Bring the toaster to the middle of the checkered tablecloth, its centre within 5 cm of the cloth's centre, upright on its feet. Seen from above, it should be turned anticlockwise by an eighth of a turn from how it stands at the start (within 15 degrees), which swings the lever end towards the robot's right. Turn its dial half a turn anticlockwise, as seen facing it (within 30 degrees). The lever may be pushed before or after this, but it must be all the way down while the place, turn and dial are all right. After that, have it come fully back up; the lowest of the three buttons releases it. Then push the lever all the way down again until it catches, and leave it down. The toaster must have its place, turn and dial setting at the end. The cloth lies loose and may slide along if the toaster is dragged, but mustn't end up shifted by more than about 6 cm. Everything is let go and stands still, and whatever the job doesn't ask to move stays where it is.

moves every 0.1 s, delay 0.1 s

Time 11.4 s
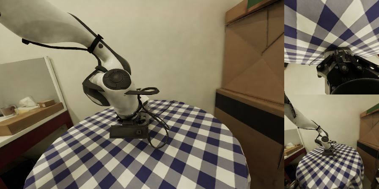C515 R479570375496579562400492504025e416432301

R504501500499499477490
R504501500499498477490
R504501500499498478490
R504501500499498478490
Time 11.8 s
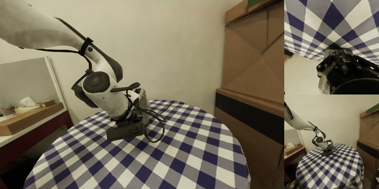C515 R480570375512578561401513502025e407434302

R504501500499499479490
R504501500499499482490
R504501500499499485490
R504501500499500489490e470523499
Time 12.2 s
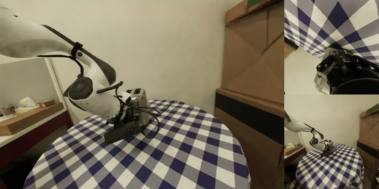C515 R480570375524575561405531500025e398438303

R503501500500500493490e478519499
R503501500500500495490
R503501500500500496490
R503501500500500497490
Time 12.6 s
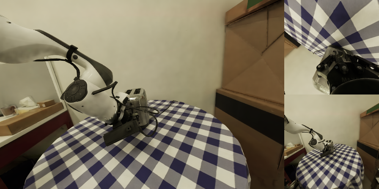C515 R480570375528574561407536499025e393442303

R503501500
R503501500
R503501500
R503501500
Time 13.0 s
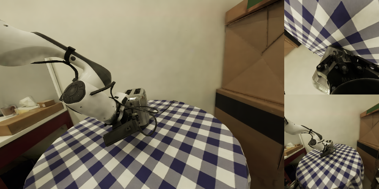C515 R480570375529573561407538499025e391443302

R503501500
R503501500
R503501500
R503501500500501501518
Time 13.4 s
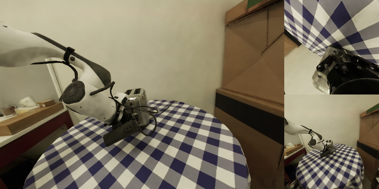C515 R480570375530573561408538499025e391444302

R503501500500501501518
R503501500500501501518
R500500502500500501510
R497498506
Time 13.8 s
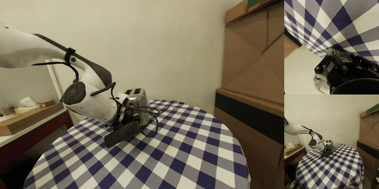C515 R482571373531574560408539500042e391444303

R494497507
R494497506
R495498503
R496499500
